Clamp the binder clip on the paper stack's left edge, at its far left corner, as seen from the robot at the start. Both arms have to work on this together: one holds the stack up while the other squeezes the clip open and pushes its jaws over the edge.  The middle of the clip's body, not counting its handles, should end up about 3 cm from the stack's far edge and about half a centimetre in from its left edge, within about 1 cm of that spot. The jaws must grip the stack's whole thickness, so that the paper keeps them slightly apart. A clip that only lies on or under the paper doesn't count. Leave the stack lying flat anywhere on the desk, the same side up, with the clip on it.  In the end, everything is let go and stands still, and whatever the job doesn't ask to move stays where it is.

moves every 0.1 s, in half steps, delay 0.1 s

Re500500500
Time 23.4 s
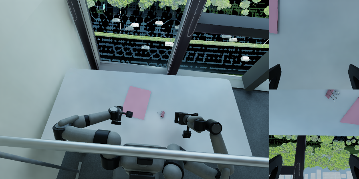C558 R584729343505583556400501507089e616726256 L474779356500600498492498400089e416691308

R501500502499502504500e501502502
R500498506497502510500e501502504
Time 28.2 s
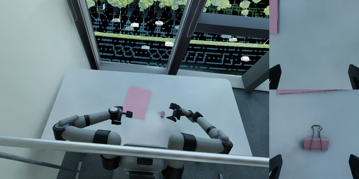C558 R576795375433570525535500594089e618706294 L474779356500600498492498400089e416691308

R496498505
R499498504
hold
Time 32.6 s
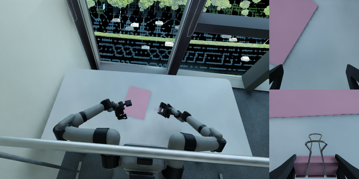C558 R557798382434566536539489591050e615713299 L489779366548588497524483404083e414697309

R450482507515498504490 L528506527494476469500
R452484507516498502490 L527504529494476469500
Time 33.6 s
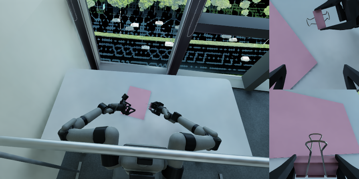C558 R539790388433552553538463585050e612719302 L504779378585549517543453423075e414712310

R474494503508498502490 L514502516498486485500
R476494504510500501490 L514496523499484483500
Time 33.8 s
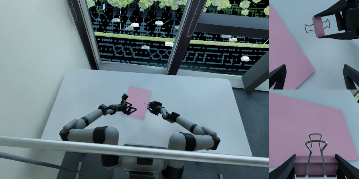C558 R535789389433550555538460583050e611720302 L507780380588542521543447427075e415715310

R472492504510500501490 L515502519497484481500
R481494501 L509504511497490489500
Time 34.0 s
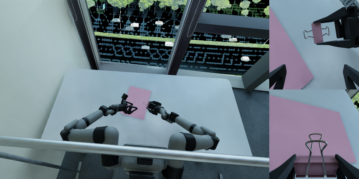C558 R533788390433547557538456581050e611721303 L509779382589536526543443430075e415717310

R483496501502498501490 L505504512498492491495
R487498501504500501490 L506500514498490491495
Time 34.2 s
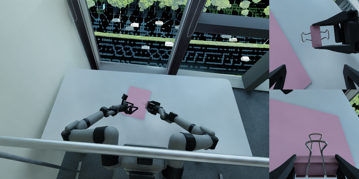C558 R531787390432546558538455581050e610722303 L510779382590533528543441432074e416719310

R485496502 L506500514499490489500
R487498501504500501490 L506502510498492491500
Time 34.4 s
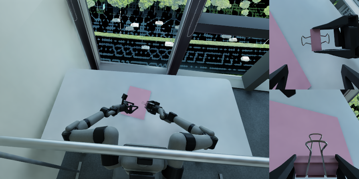C558 R530787390432545558538454580050e610722304 L511779384590530531543439433070e416721310

R485496500 L503502511498492491500
R485498500504498499490 L505500512498492491500
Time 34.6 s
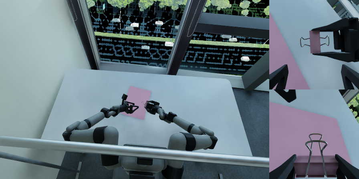C558 R529787391432544559538453579050e609723304 L511779384591528532542437434070e417722310

R485498500 L505502512498492493500
R490498499 L502502509499494496500
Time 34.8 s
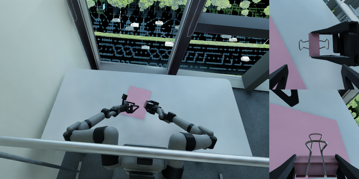C558 R528786391432543559538451579050e609723304 L512779385591525534542436436070e417723310

R496500499 L498500508
L496500507
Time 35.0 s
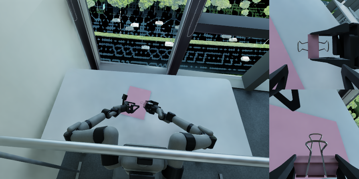C558 R527786391432543559538451579050e609724305 L513779385591524534542435436070e417724310

L496500507
L496500507
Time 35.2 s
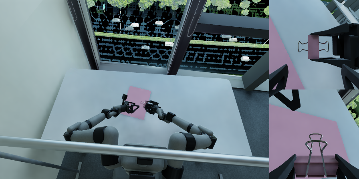C558 R527786391432543559538451579050e609724305 L513779385591524535542435436070e417724310

L499500504
hold
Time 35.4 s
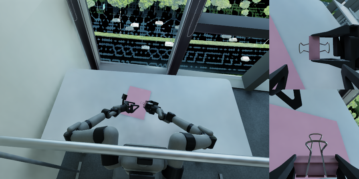C558 R527786391432543559538451579050e609724305 L512779386590524535542435437070e417724310

hold
hold
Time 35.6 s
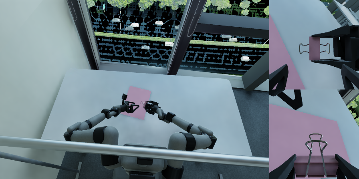C558 R527786391432543559538451579050e609724305 L512779386590524536542435437070e417725310

L518506509
L535510516
L546510515
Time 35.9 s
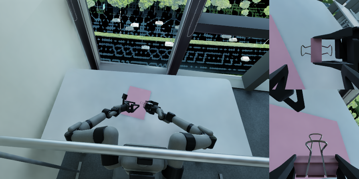C558 R527786391432543559538451579050e609724305 L514780387590524537543435437070e419726311

L541510510
L531510509
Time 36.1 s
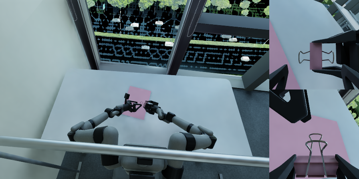C558 R527786391432543559538451579050e609724305 L518781389590523537542434437070e421730312

L520504504
L516504502
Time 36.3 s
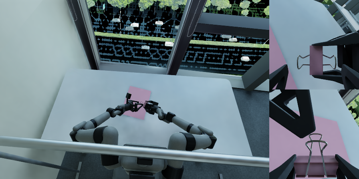C558 R527786391432543559538451579050e609724305 L520781390590523537542434437070e423731313

L513506504
L516506502
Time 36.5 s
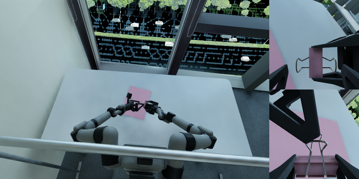C558 R527786391432543559538451579050e609724305 L522782391590523537542434437070e424732314

L514506502
L512506501
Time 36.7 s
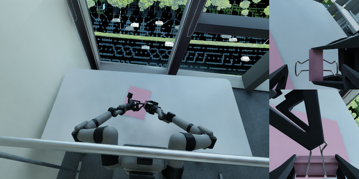C558 R527786391432543559538451579050e609724305 L523782391590523537542434437070e425733315

L510506501
L510504501
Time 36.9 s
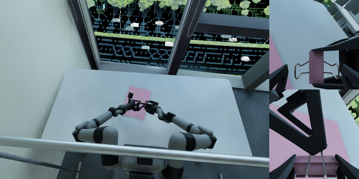C558 R527786391432543559538451579050e609724305 L524782391590523537542434437070e425734315

L510504501
L506504500
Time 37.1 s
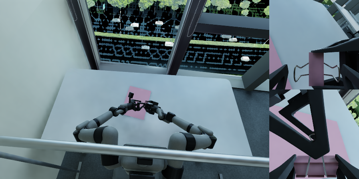C558 R527786391432543559538451579050e609724305 L525782392590523537542434437070e426735316

L503504497499502502475
L501504496499502502475
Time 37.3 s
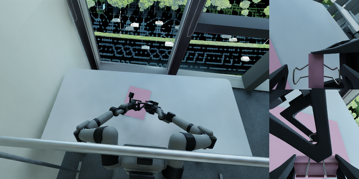C558 R527786391432543559538451579050e609724305 L526783392590522537542434437070e427735316

L501504496499502502487
L502502494
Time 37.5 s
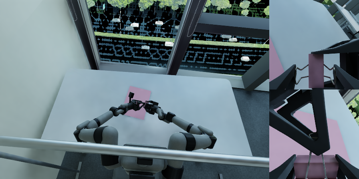C558 R527787391432544559538451579050e609724305 L526783392590523537542434438048e427735316

L502502494
L501502496
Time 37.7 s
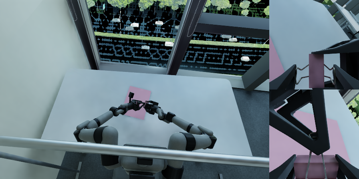C558 R527787391432544559538451579050e609724305 L526783392590523537542434438048e427735316

L501500496
hold
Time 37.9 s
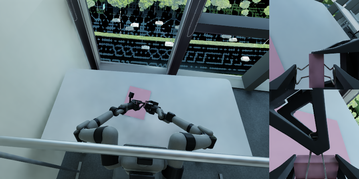C558 R527787391432544559538451579050e609724305 L526783392590523537542435437048e427735316

hold
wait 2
R498500499502500501523 L500502500500500500480
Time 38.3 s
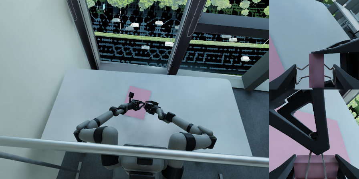C558 R527787391432544559538451579050e609724305 L526783392590523537543435437048e427735316

R498500499502500501523 L500502500500500500480
R500502500500502500517 L500498500500500500489
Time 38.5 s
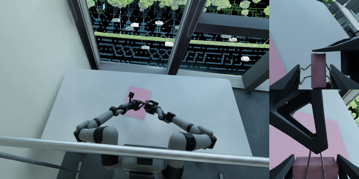C558 R527786391432543559538451579055e609724305 L526783392590524537543435437039e427735316

R502504501 L500498500500500500495
L500500500500500500495
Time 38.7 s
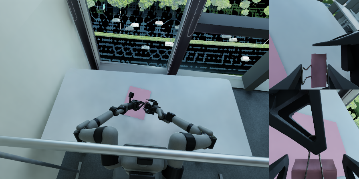C558 R527786391432542560538451578071e609724305 L526783392590524537543435437032e427735316

R502504501 L500500500500500500495
R504504501 L500500500500500500505
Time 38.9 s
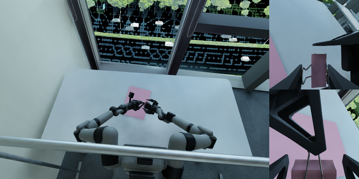C558 R527786391432542560538451578071e609724305 L526783392590524537543435437032e427735316

R502504501
hold
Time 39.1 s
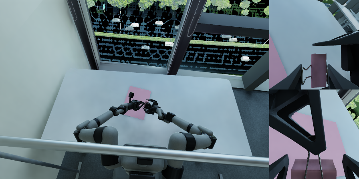C558 R527786391432543560538451578071e609724305 L526783392590524537543435437032e426735316

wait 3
L476484506
L450470509
L433460510
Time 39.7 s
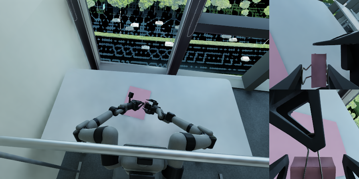C558 R527786391432543560538451578071e609724305 L523782392590524536543435438032e425733316

L456468510
R491502502501492490500 L463488521493498504500
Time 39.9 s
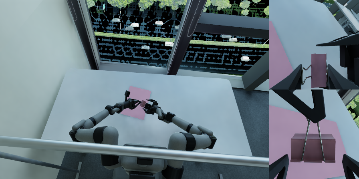C558 R527786391432543560538451578071e609724305 L516779394589525537544435437032e422729315

R480504505503486482500 L459500534486496506500
R474500505504482478500 L445502547485492508500
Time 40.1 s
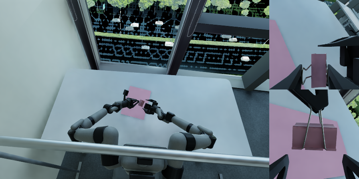C558 R526787391432545558534449579071e608724305 L513779395589528536545434441032e421726315

R477500506504484478494 L447500554487492509500
R480502505502484478494 L452508551485494508500
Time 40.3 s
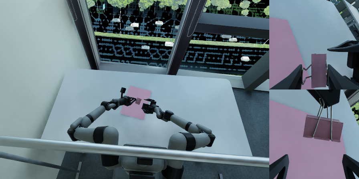C558 R523787391433549555526446580070e607723308 L507779400587533537550432446032e421725316

R477504506502484480500 L451508555485494508500
R484500506502490486500 L471498537491496504500
